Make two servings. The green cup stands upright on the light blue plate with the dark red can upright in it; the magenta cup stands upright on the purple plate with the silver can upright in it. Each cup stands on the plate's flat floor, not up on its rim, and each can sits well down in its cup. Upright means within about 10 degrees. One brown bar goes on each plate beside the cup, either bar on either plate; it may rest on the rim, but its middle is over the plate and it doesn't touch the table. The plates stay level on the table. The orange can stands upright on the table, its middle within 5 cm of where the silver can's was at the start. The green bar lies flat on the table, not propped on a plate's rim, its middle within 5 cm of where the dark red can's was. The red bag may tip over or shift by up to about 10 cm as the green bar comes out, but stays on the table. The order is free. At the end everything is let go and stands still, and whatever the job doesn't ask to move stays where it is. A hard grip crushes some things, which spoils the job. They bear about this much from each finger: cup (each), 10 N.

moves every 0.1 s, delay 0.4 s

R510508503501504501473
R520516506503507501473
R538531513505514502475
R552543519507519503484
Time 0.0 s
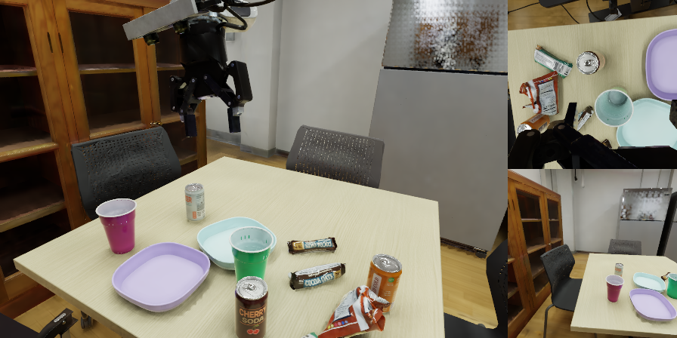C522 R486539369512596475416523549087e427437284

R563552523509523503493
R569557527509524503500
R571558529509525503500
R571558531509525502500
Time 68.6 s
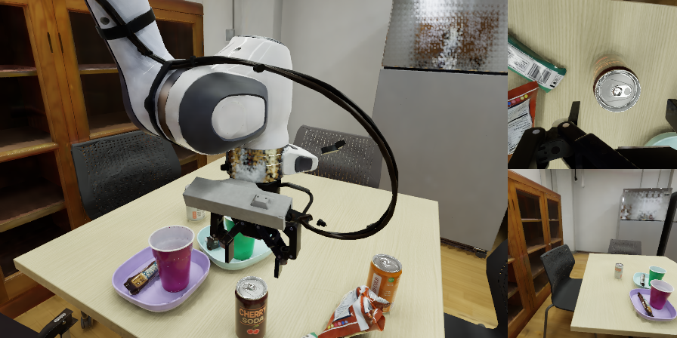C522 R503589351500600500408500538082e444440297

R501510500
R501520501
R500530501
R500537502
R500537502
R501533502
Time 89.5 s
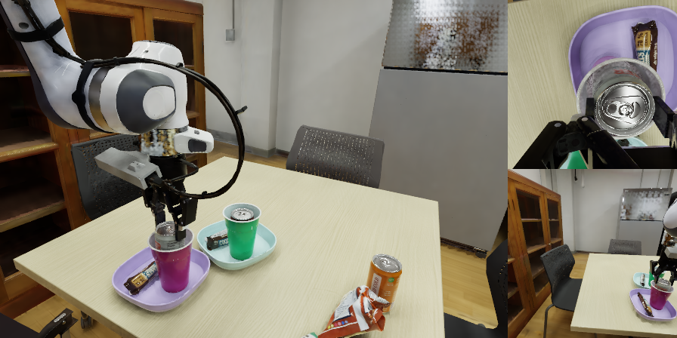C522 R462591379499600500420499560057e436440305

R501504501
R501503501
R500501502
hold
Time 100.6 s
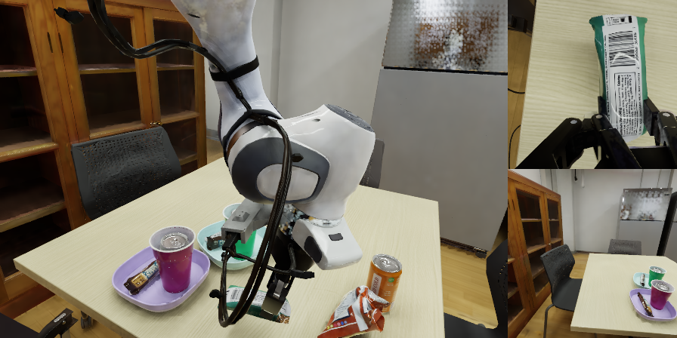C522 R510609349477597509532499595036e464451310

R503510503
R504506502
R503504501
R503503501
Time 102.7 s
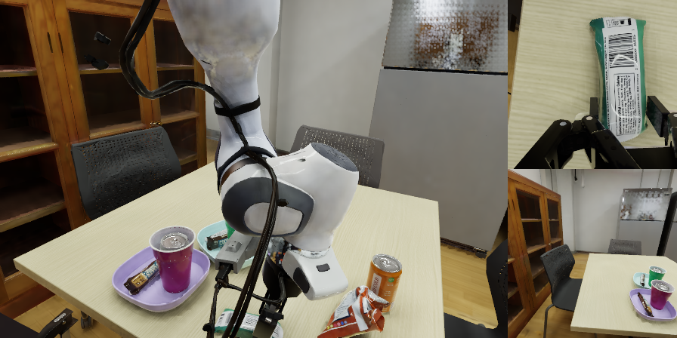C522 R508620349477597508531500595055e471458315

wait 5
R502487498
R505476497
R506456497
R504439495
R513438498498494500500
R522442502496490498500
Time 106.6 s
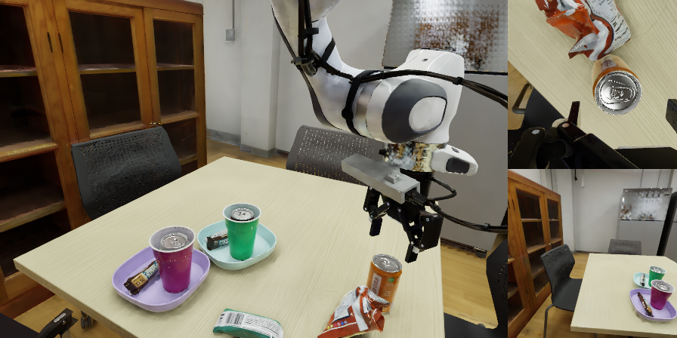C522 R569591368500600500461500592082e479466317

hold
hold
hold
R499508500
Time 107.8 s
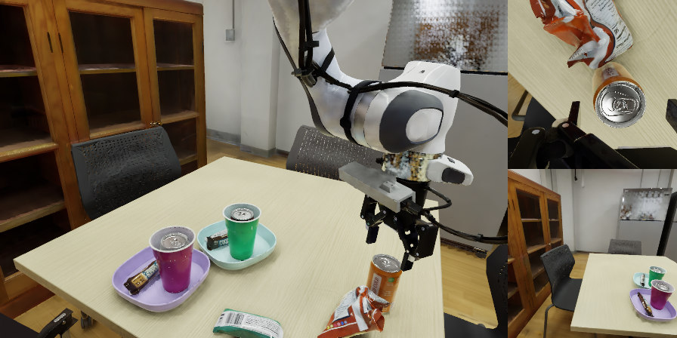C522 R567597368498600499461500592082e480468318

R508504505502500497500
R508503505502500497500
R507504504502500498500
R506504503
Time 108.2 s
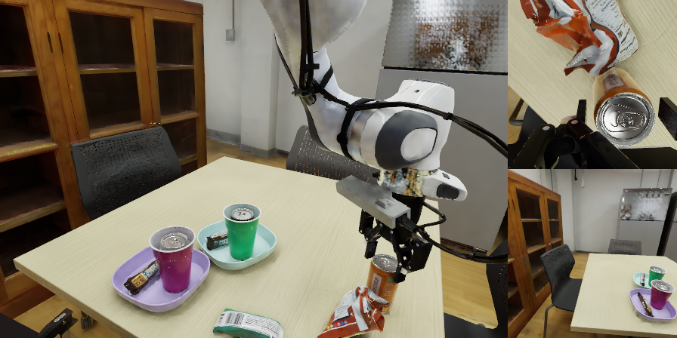C522 R567602367498600498461501592069e482471319

R504504502
R503503502
R501501501
hold
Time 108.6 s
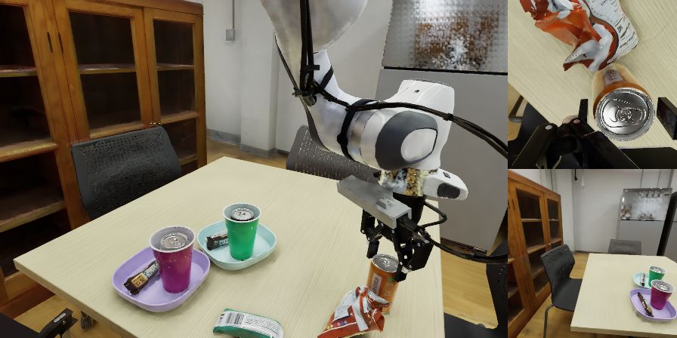C522 R568602368499600499461501592068e482472319

R499499501500500500460
R499499501500500500460
R499499500500500500460
R499499500500500500460
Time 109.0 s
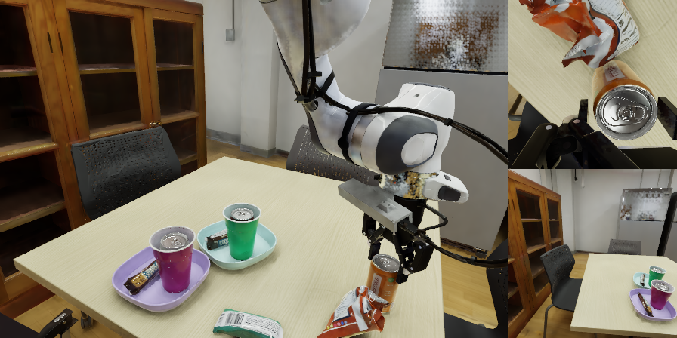C522 R569603368500600500461500592068e483472319

R499499500500500500460
R499499500500500500460
hold
hold
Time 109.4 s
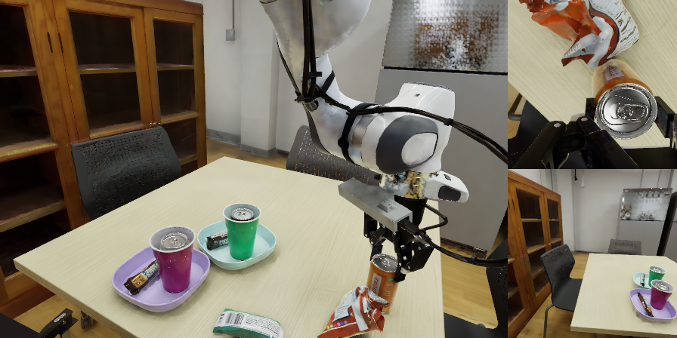C522 R569603369500600500461500592058e483472319

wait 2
R498487500
R498474500
R496450500
R494428500
R481414505
R470409509
R451421520
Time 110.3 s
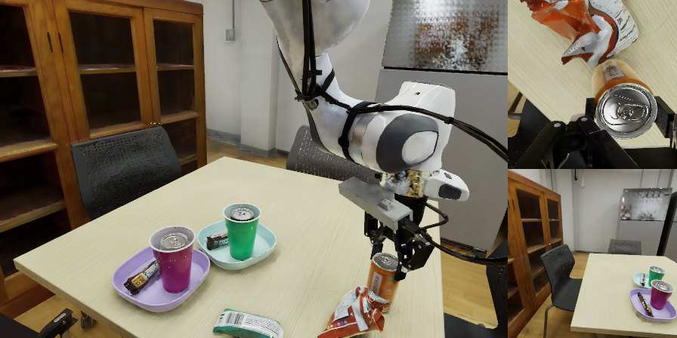C522 R570600369501600501461500592058e481470319

R437437527498501502490
R425460533497501502490
R420477536497501502490
R420487536496501501490
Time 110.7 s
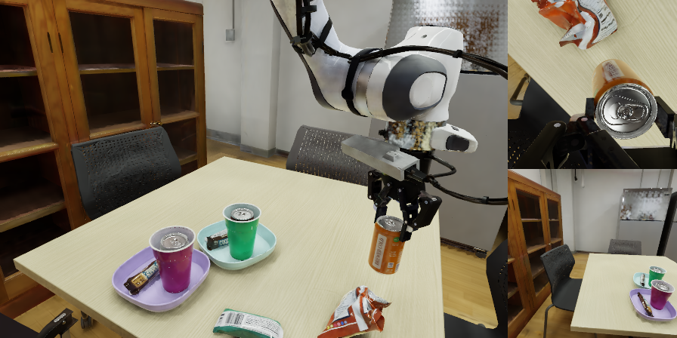C522 R567577375501600502460499592058e474462316

R422491535496501500490
R426491535496501499490
R428490535497501499490
R430489536497501498490
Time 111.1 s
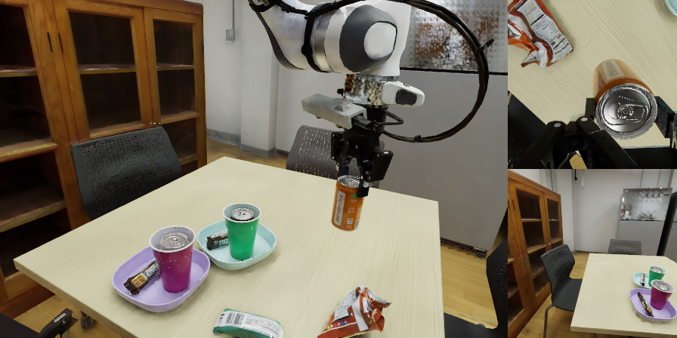C522 R546568390499600503460497592058e464454317

R432489536498501498490
R433489537498501498490
R433490537498501498490
R434490538497501497490
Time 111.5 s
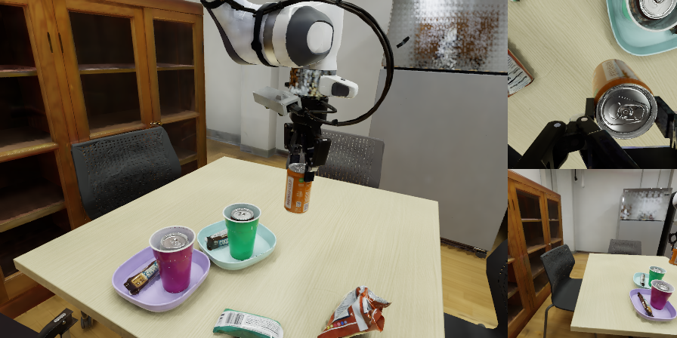C522 R526567404498600502460497592058e457452319

R435490539497501497490
R437489542497502497490
R439489544497502498490
R441495546497501498490
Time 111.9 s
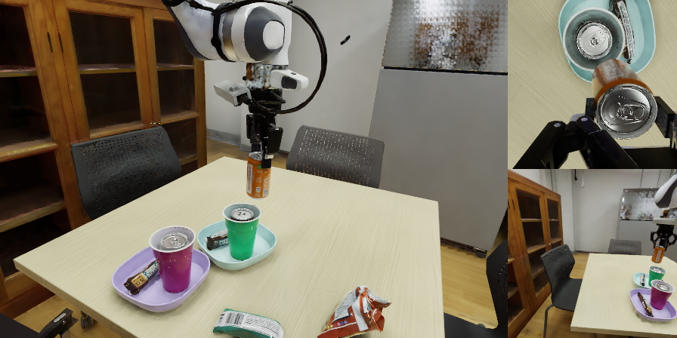C522 R502566420498600502460497592058e451452323

R442502548497501498490
R447520546497501498490
R452537543496501498490
R468555533496502498490
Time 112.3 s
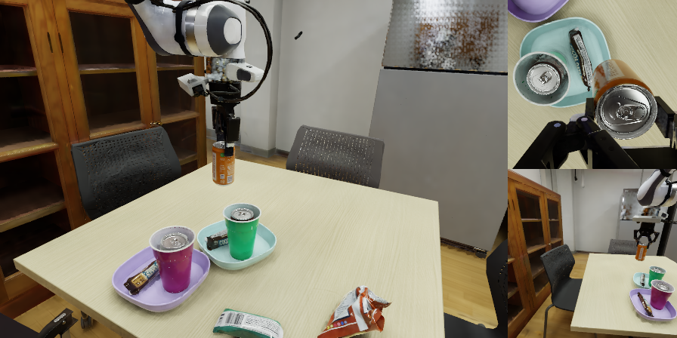C522 R482564432498600503461497592058e446452327

R481568526497502497490
R496569518499501497490
R505565513499501497490
R509553509500501497490
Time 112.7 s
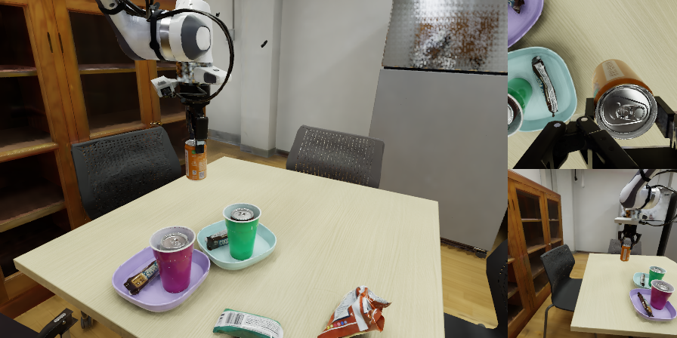C522 R461571446498600501460498592058e443459336

R510541508500501497490
R509528508500501497490
R507520507500501497490
R507512507500500496490
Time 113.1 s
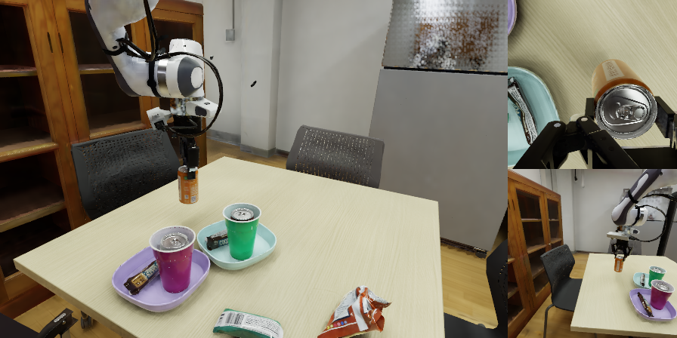C522 R458590448497600500461499592058e443468345

R506508506500500496490
R506504505500500496490
R506501504501501496490
R506499504501501496490
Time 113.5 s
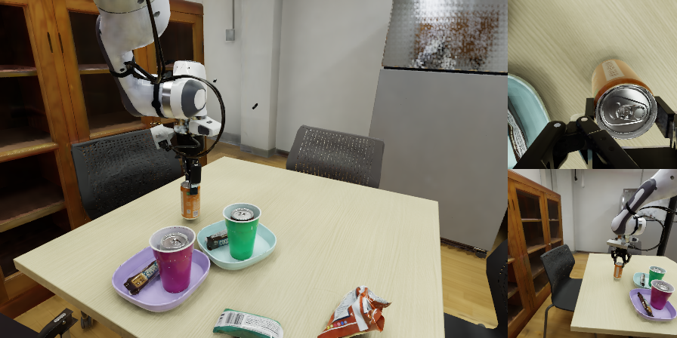C522 R459601449497600499461499592058e445473349

R506499503500501497490
R506499502500500497490
R506499502500500497490
R505499502
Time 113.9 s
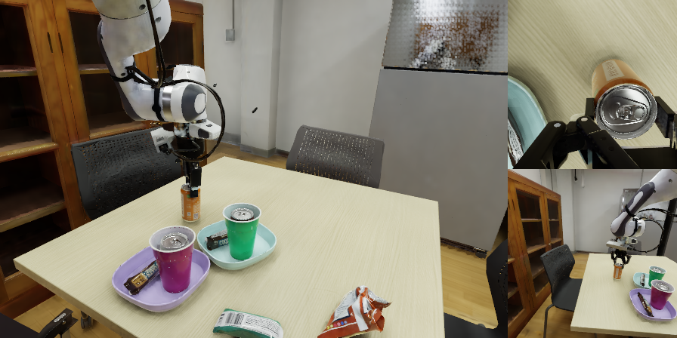C522 R459603450497600500461499592058e445475350

R503499502
R501499502
hold
hold
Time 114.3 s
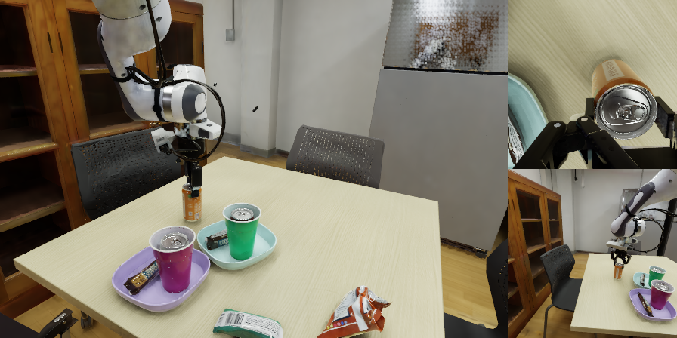C522 R460602450499600500461500592058e445475350

hold
hold
hold
hold
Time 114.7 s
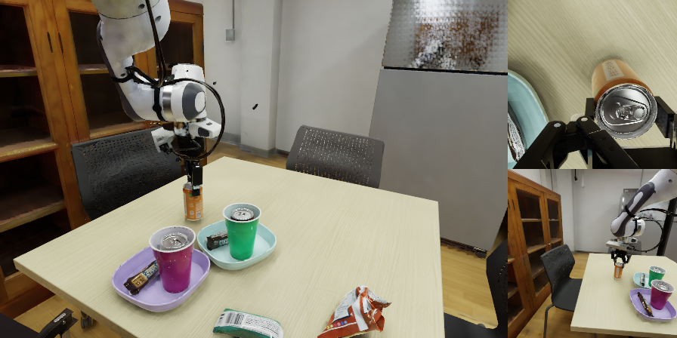C522 R460602451500600500461500592058e444475350

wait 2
R500500499499500500517
R500500499499500500517
R500500499499500500517
R500500498499500500511
R500502497
R499502496
R499502496
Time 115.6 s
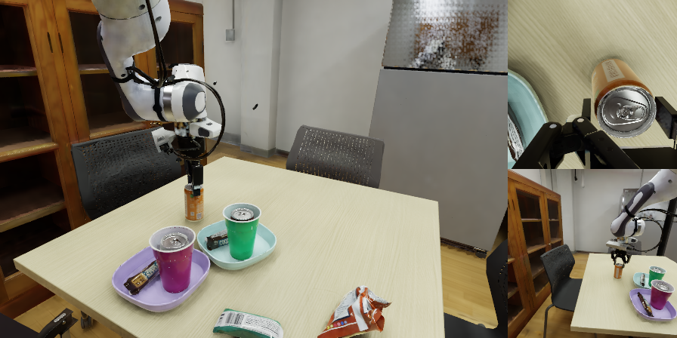C522 R460602451500600501461499592071e444475350

R500502497
R500501498
hold
hold
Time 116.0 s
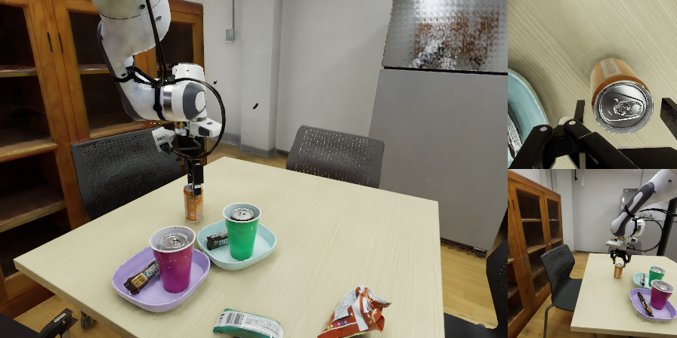C522 R460602451500600500461500592074e444475350

hold
R500488500
R500477500
R500460500
R499445499
R498441497
R497443496
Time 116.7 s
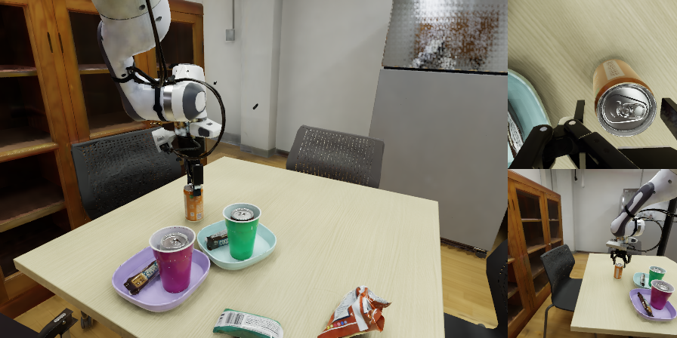C522 R460601451500600499461501592074e444474349

R495455495
R494466495
R494480495
R494489495
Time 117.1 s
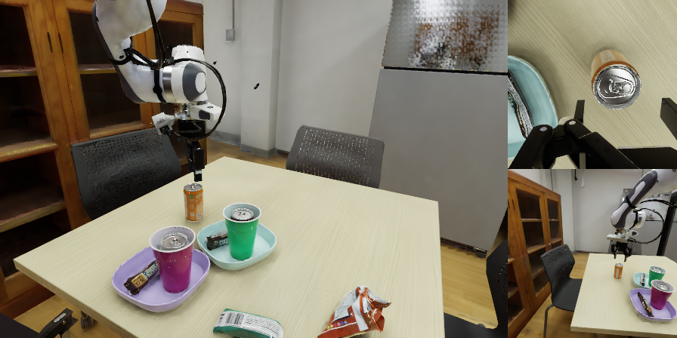C522 R461589452501600499462501592074e443470347

R493495496
R493497496
R493497496
R493497496
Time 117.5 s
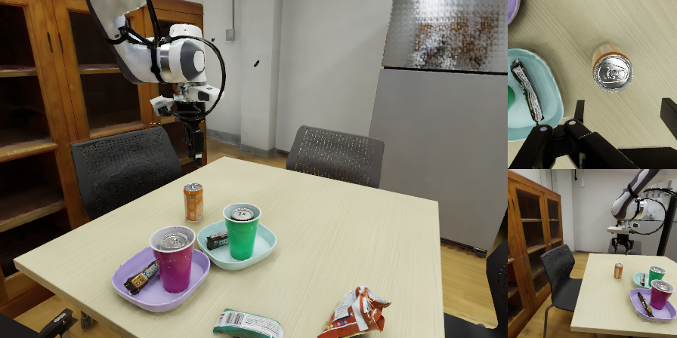C522 R462580451502600499461502592074e442466344

R494497496
R496497496
R498497496
R499498496
R500499497
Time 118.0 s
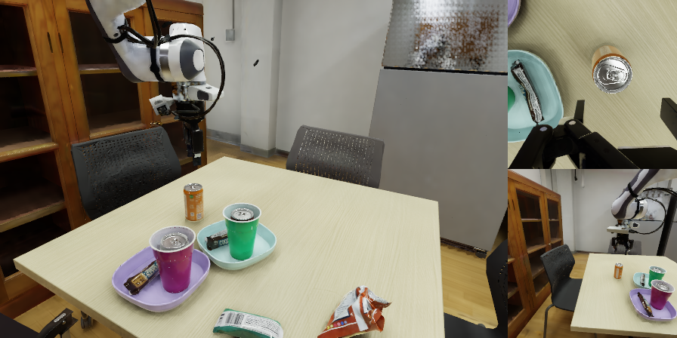C522 R461579451502600499462501592074e442466343

hold
hold
R501501501
R501501502
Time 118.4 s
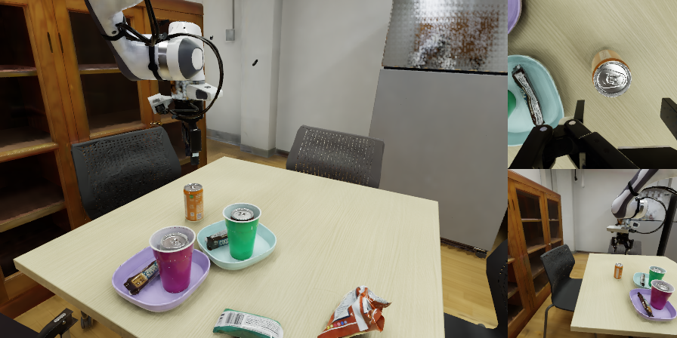C522 R460578450500600499462501593074e442465343

R500500502
R500500503
R500500503
R500500502
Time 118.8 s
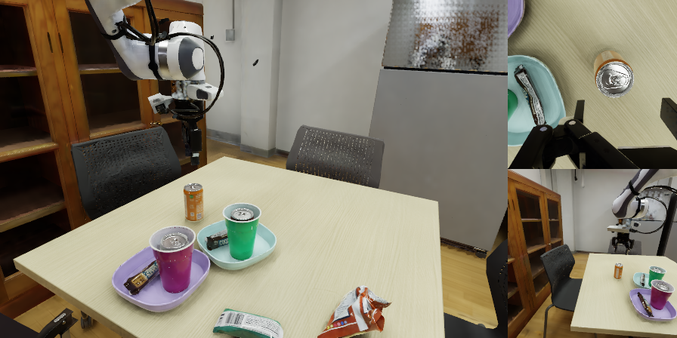C522 R460578450500600499461501592074e442464342

R501500502
R501500502
R501500502
R501500502
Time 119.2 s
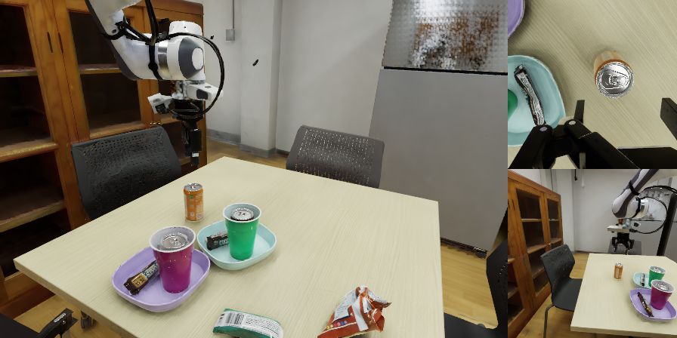C522 R460578450500600499461501592074e442464342

R501500502
R501500502
R501500502
R501500502
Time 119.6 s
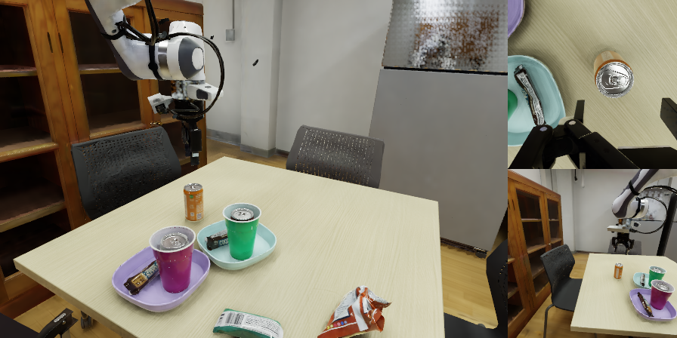C522 R460578450500600499461501592074e442464342

R500500502
R500501502
R500501502
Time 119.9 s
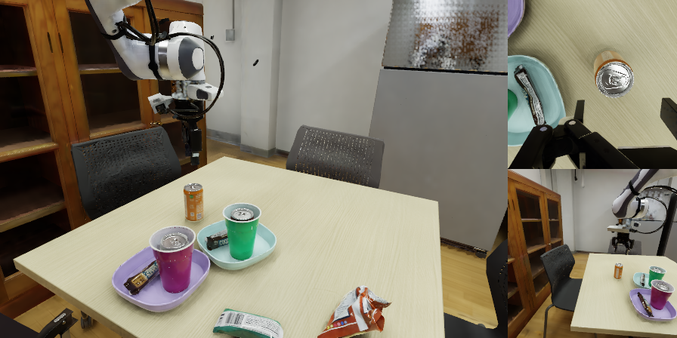C522 R460578450500600499461501592074e442464342

done
